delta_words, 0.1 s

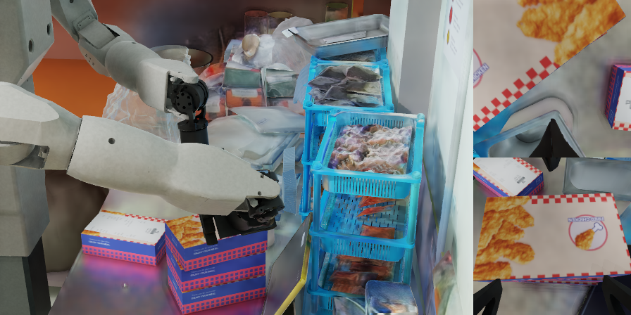R -16 744 1217, -29 69 67, 92 0 40, 90. L -76 754 1368, 9 98 -17, -96 13 24, 0. Camera 938, 0 44 90, 100 0 0

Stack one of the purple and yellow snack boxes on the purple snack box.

R right 10 up 3 near 3 ccw 1 open 1 L down 1 near 5 ccw 1 tipleft 1
